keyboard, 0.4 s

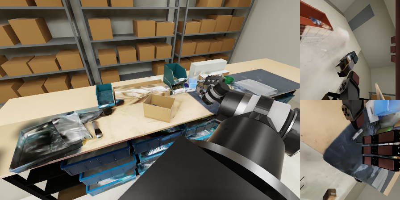R 458 551 815, -30 51 80, 95 18 25, 46, tips -25 92 161, -30 137 165, -35 159 142, -33 179 115. L -593 594 -138, -65 34 68, 76 32 57, 122, tips -34 -91 164, 70 -223 214, 65 -250 189, 62 -267 155. Base. Head -44 38. Camera 655, 0 61 79, 100 -1 0

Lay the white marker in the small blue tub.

R> a4 r3 w5 x2 index -1 -1 -1 ring 0 -1 -1 B 0 0 0.3
